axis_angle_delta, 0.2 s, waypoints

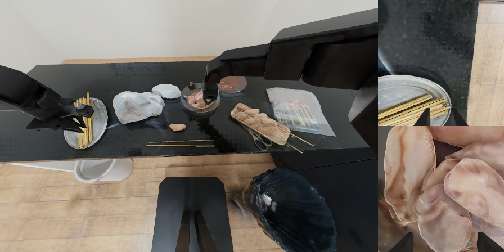R 633 -76 51, 7 -1 -100, 100 -3 7, 51. L 391 396 161, -2 0 -100, -100 -4 2, 17. Base. Camera 218 25 478, 50 0 -87, 0 -100 0

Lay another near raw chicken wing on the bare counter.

right position: 0.0 -0.1 -0.6; rotation: -0.41 0.58 -0.70 0.2; gripper: 5.3
left position: 0.0 0.0 0.0; rotation: 0.08 0.16 0.98 0.1; gripper: 1.8
base: 0.0 0.0 0.0
